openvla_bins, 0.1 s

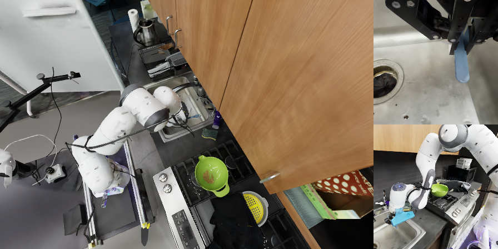R -8 -44 1389, 25 35 90, 27 87 -42, 14. Camera 1357, 0 -45 -89

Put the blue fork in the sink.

128 130 138 128 127 126 1
